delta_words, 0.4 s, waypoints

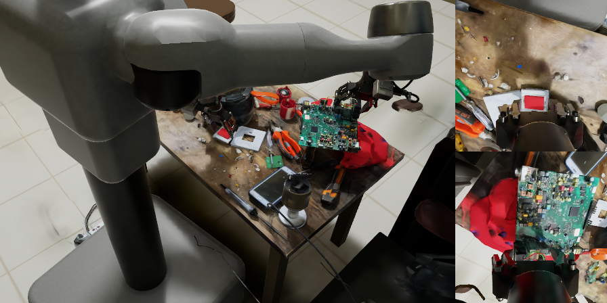R 349 817 926, -14 93 33, -98 -18 9, 74. L -8 926 936, 22 96 16, -84 10 53, 55. Camera 947, 0 73 68, 100 0 0

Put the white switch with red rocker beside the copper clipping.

R right 0 tipaway 0 close 41 L left 10 up 33 near 5 tipaway 0 close 41
